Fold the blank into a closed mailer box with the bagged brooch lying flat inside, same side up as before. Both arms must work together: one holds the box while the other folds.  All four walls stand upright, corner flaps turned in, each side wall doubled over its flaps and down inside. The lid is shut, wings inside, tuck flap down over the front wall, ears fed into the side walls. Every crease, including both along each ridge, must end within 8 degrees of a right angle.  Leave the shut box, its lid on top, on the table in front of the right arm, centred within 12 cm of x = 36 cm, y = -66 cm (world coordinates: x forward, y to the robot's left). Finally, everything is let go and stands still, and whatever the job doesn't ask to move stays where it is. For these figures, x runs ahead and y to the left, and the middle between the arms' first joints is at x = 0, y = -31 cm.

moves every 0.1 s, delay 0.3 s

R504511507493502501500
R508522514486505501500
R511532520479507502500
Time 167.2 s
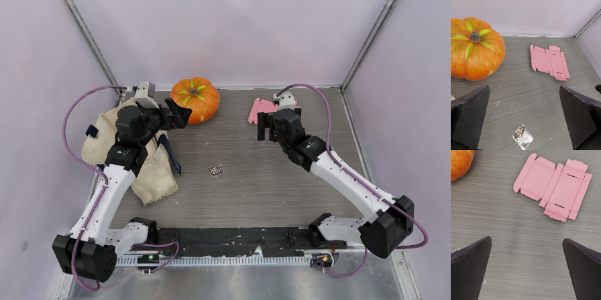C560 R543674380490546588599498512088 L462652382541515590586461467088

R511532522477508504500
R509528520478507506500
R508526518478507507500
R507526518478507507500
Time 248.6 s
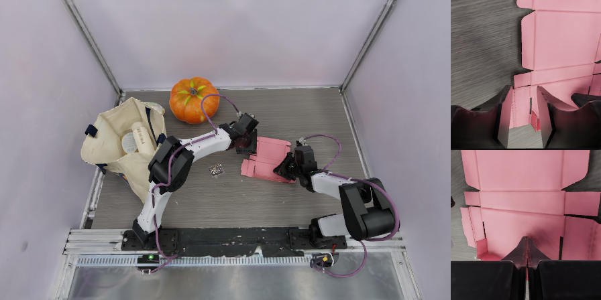C560 R552733364467572561582554482000 L527726381537584538593467482032

R506513489494501497500 L503503506
R506512489494501497500 L503501505
R506513489494501497500 L503499505
R506512489494501497500 L502498505
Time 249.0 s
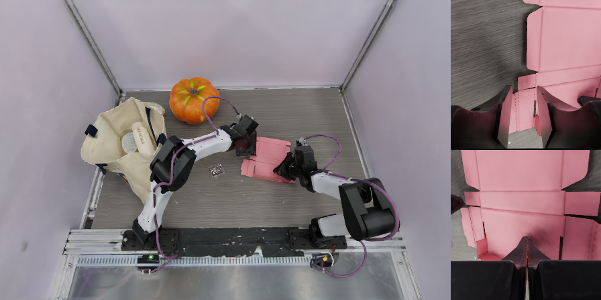C560 R552733364467572561582554482000 L527729381536585538593468483032

R506513489494501497500 L502498505
R506512489494501497500 L502498504
R506512489494501497500 L501498504
R506512489494501497500 L501499503
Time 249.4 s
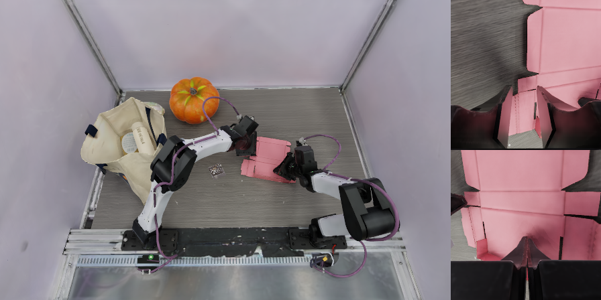C560 R552733364467572561582554482000 L527730381537585538593468483032

R506513489494501497500
R506513489494501497500
R506513489494500497500
R506512489494501497500
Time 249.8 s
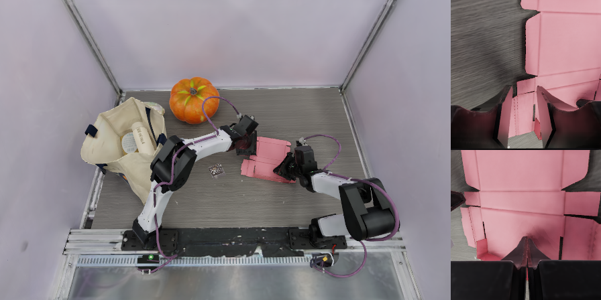C560 R552733364467572561582554482000 L528729383537584539593467482032

R506512489494501497500
R506512489494501497500 L500502499
R506512489494501497500 L500504499
R506513489494501497500 L500505499
R506513489494501497500 L500506499
R506512489494501497500 L501506500
R506512489494501497500 L501505500
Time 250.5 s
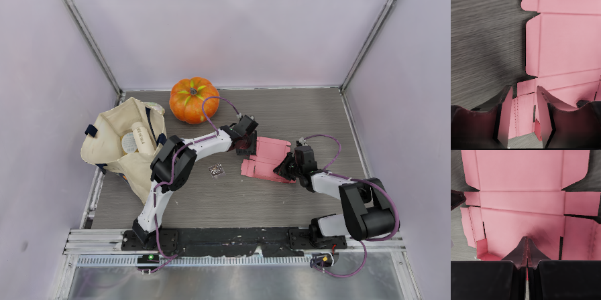C560 R552733364467572561582554482000 L528730383537584539593467482032

R506512489494501497500 L501505501
R506513489494501497500 L501505500
R506512489494501497500 L502505501
R506512489494501497500 L500500500
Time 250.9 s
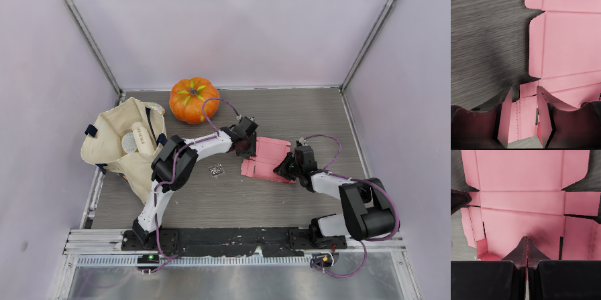C560 R552733364467572561582554482000 L527732382537584539593467482032

R506513489494501497500 L500500500
R506513489494501497500
R506513489494501497500
R506512489494501497500 L502500499
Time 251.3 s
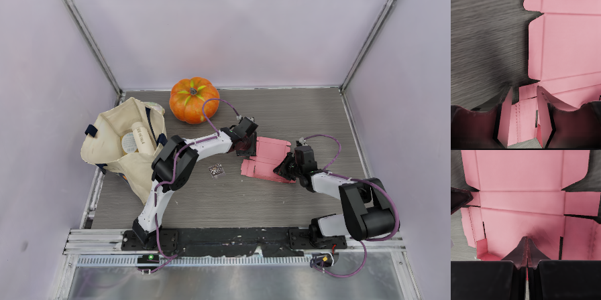C560 R552733364467572561582554482000 L528732383538584539593467482032

R506512489494501497500 L504500498
R506512489494501497500 L507500497
R506512489494501497500 L509501496
R506513489494501497500 L509500496
R506512489494501497500 L508500497
R506512489494501497500 L507500498
R506512489494501497500 L507499497
R506512489494501497500 L506498497
R506513489494501497500 L505497496
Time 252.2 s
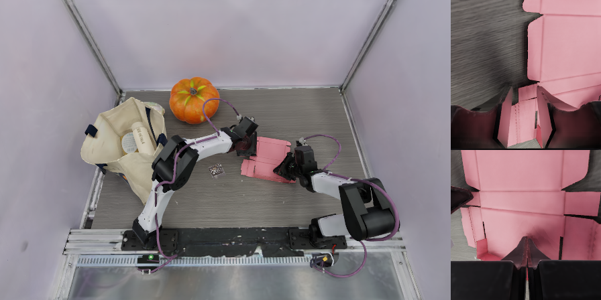C560 R552733364467572561582554482000 L528732383538584540593466482032

R506513489494501497500 L504496496
R506512489494501497500 L505495496
R506512489494501497500 L505495495
R506512489494501497500 L505494495
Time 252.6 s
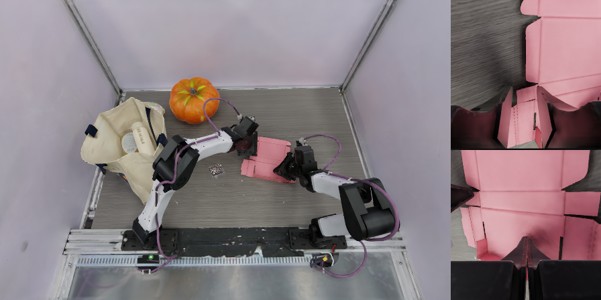C560 R552733364467572561582554482000 L529732384538584540592466482032

R506513489494501497500 L508492495
R506513489494501497500 L511491494
R506512489494500497500 L514490494
R506513489494501497500 L515490495
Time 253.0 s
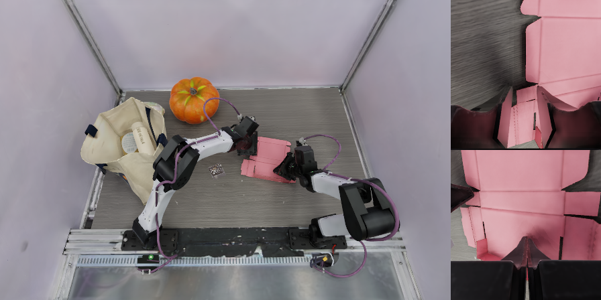C560 R552733364467572561582554482000 L529732383538584539593467482032

R506512489494501497500 L516490496
R506512489494501497500 L518490495
R506512489494501497500 L518490495
R506513489494501497500 L519489495501500497500
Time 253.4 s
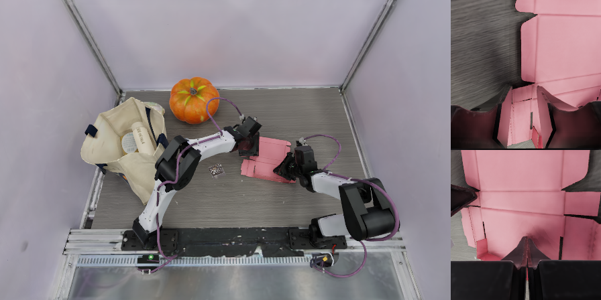C560 R552733364467572561582554482000 L530732383536585539593469483032

R506513489494501497500 L520489495501500496500
R506512489494501497500 L518489495500501502500
R506512489494501497500 L515489495500501508500
R506512489494501497500 L513489494501502514500
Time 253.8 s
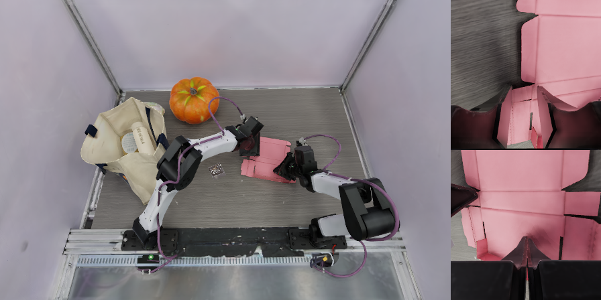C560 R552733364467572561582554482000 L530732383533586539594471484033

R506513489494500497500 L509489492501502517500
R506513489494500497500 L505489490501503520500
R506513489494500497500 L502490490500503521500
R506513489494500497500 L501491490500502515500
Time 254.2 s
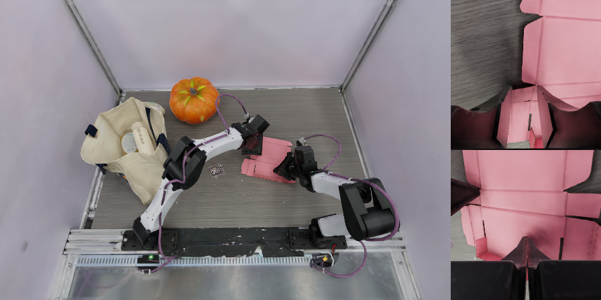C560 R552733364467572562583553482000 L531732384521590539597484484033

R505512489494500497500 L500493489500502509500
R505513488494500497500 L499494489500501504500
R505513488494500497500 L500493490
R505513488494500497500 L500493492
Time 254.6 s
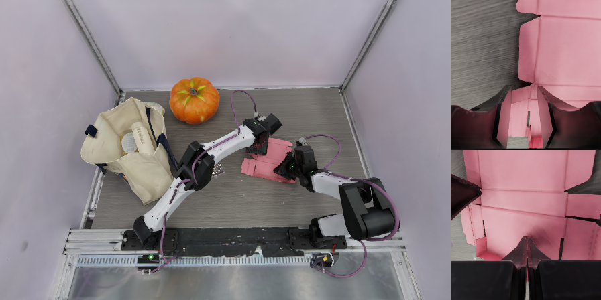C560 R552733364467572562583553482000 L532731384508592539598499482033

R505513488494500497500 L500493492
R505512488494500497500 L500493494
R505513488494500497500 L500493497
R505513488494500497500 L499493501
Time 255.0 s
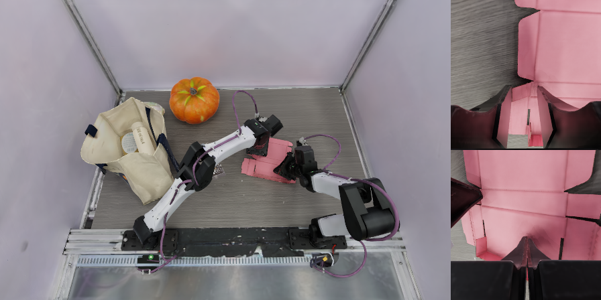C560 R552733364467572562583553482000 L532732382507592538598500481033

R505513488494500497500 L499492504
R505513488494500497500 L499493505
R505513488494500497500 L500493504
R505513488494500497500 L501493504
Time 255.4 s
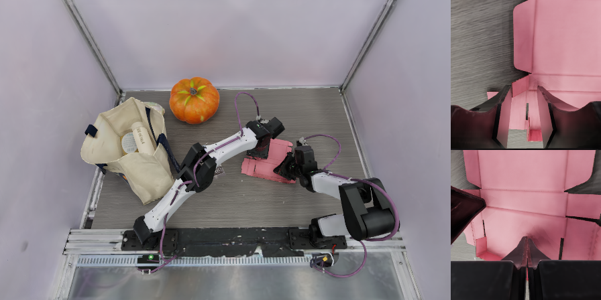C560 R552733364467572562583553482000 L533732380506593537598502480033

R505513488494500497500 L501493503
R505513488494500497500 L501493502
R505512488494500497500 L502493502
R505513488494500497500 L502493501
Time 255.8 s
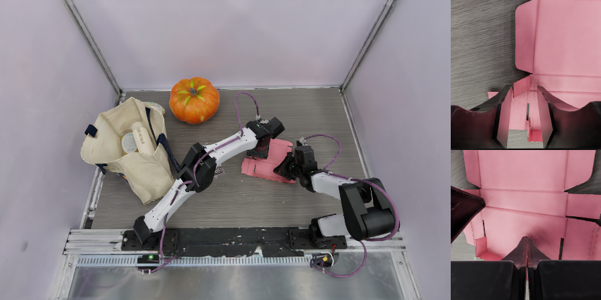C560 R552733364467572562583553482000 L532732380505593537598502481033

R505513488494500497500 L502494501
R505513488494500497500 L502494501
R505513488494500497500 L502496501
R505513488494500497500
R505513488494500497500 L501502500
R505512489494500497500 L501503500
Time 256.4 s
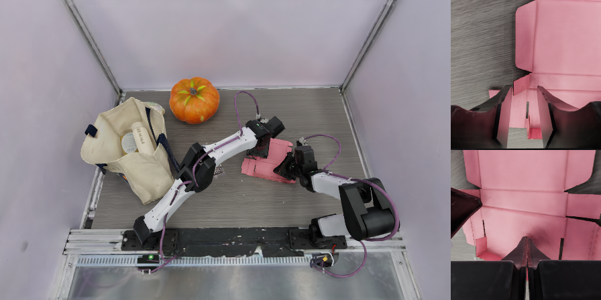C560 R552733364467572562583553482000 L533730380506592538598502481033

R505512489494500497500 L500503501
R505513488494500497500 L500502501
R505512489494500497500 L503503502498502501495
R505513488494500497500 L506503502496504501495
R505513488494500497500 L506504502495505501495
R505512488494500497500 L499519496493504505495
R505513488494500497500 L490534489490504509495
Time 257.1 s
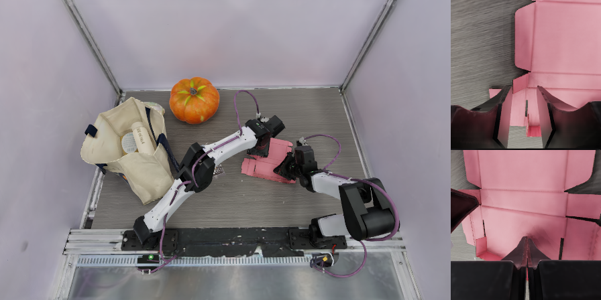C560 R552733364467572562583553482000 L534727381508591540598500481030

R505513488494500497500 L487538488490503509495
R505513488494500497500 L489534489491503508495
R505513488494500497500 L492528491492503506495
R505513488494500497500 L492527492493502506495
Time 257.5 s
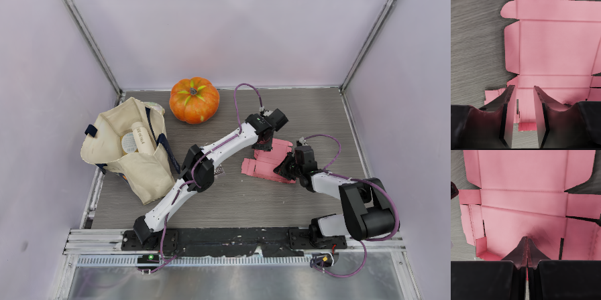C560 R552733364467572562583553482000 L537723383511591541598498479023

R505513488494500497500 L493523494494501505495
R505513488494500497500 L495511498497500502495
R505513488494500497500 L499498502500500499495
R505513488494500497500 L501491504502499498495
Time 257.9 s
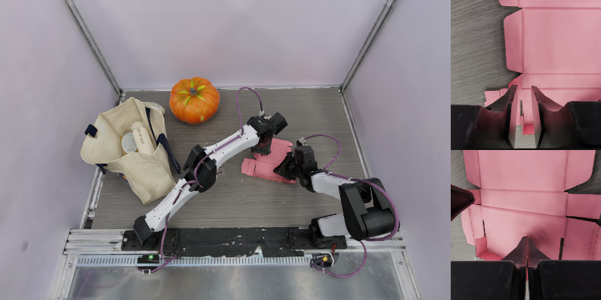C560 R552733364467572562583553482000 L535729381508593536597501477018

R505513488494500497500 L501492504502499498495
R505513488494500497500 L502492503502500498495
R505513488494500497500 L502492502502500498495
R505513488494500497500 L502492502502500498495
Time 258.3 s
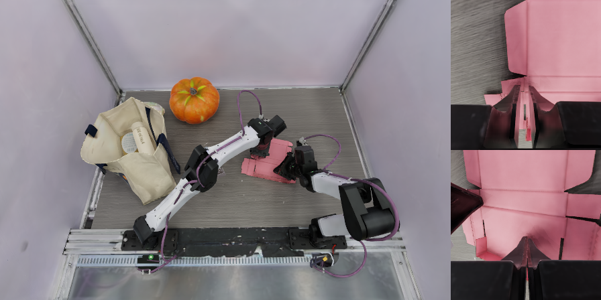C560 R552733364467572562583553482000 L534732380506594533597502476010

R505512488494500497500 L502491502
R505513488494500497500 L503488503502500498500
R505512488494500497500 L503489503502500498500
R505513488494500497500 L502491502502500498508
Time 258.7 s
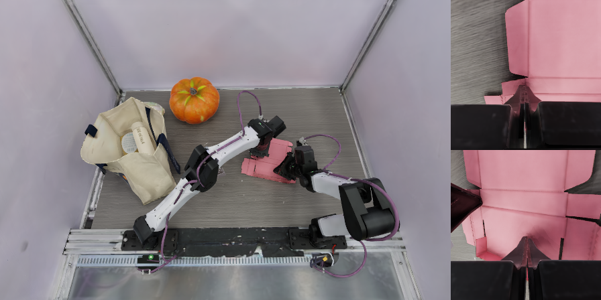C560 R552733364467572562583553482000 L534733380505594533597503476000

R505513488494500497500 L502494502
R505513488494500497500 L502495502
R505513488494500497500
R505513488494500497500 L499505499
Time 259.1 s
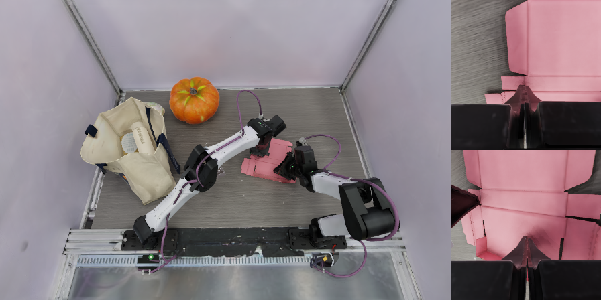C560 R552733364467572562583553482000 L534731381507594534597502476000

R505513488494500497500 L498507499
R505513488494500497500 L498507499
R505513488494500497500 L498506499
R505513488494500497500 L498505499
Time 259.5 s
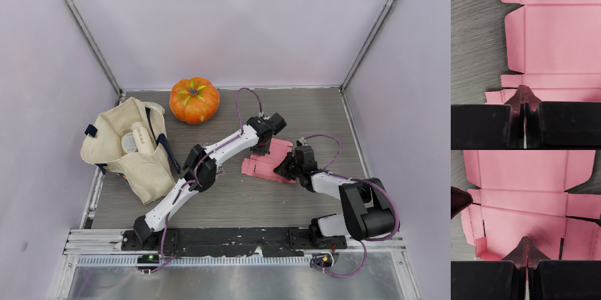C560 R552733364467572562583553482000 L535729381509593535597500476000

R505512488494500497500 L499504499
R505512488494500497500 L499504499
R505513489493499497500 L498503498506500500500
R505513489492498498500 L498501497513500498500
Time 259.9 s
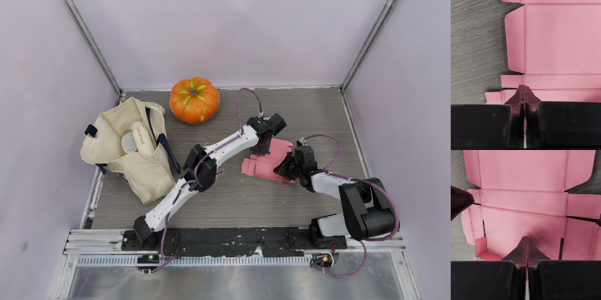C560 R552733364467572562583553482000 L535729381508593535597500476000

R505513490490497498500 L499496496519500496500
R505512490489497498500 L508482502526500492500
R504511490489496498500 L515483504528500491500
R504511491490496498500 L519483505530501489500
R505512491490496497500 L519482507530500488500
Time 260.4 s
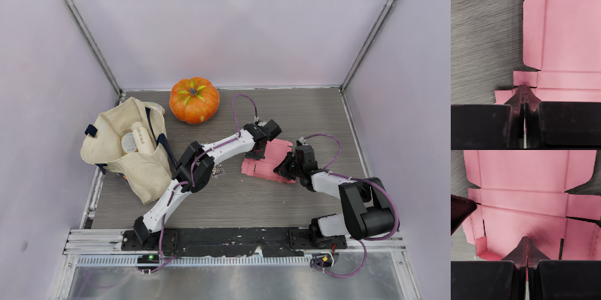C560 R552733364466572560583554482000 L529733379506591541597504478000

R505512491490496497500 L517482506530500488500
R505512492490496497500 L517482506529500488500
R506512492490496497500 L516482505529500489500
R506512492490496497500 L516482504529500489500
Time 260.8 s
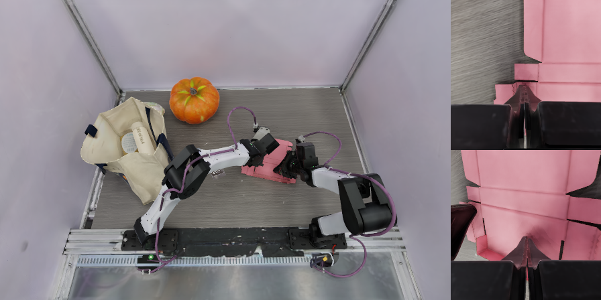C560 R552733364463575555582554482000 L529733377510579560597505477000

R506511493491497497500 L515483503529500488500
R507511493491497496500 L514483501529500488500
R507511493491497496500 L513484500528500488500
R507511493492497496500 L513484501521500490500
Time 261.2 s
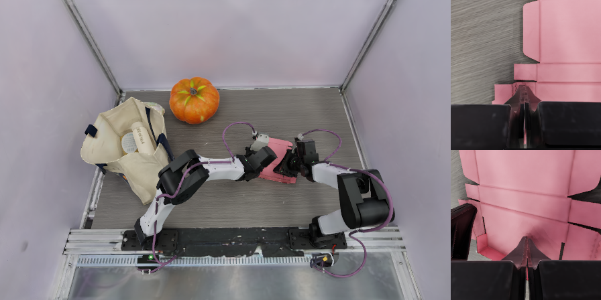C560 R552733364460577550582554483000 L529732376515562577597506477000

R507511493493498496500 L514485502514500492500
R507511493495499496500 L513487504509500494500
R507511493495500496500 L509493503505499496500
R507511493496500496500 L506498500503500498500
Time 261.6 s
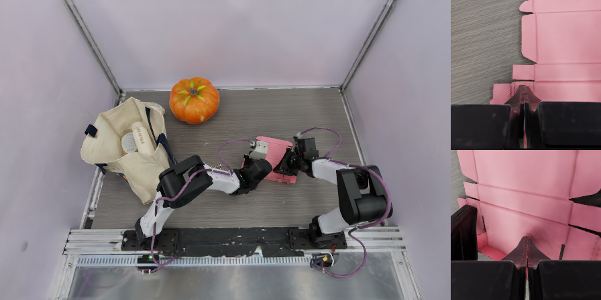C560 R552733365458578546582554483000 L530730375519542588597505477000

R507511493495500495500 L505501499
R507510493496500495500 L505502498
R507510493496501495500 L504504498
R507511493495501496500 L503506498
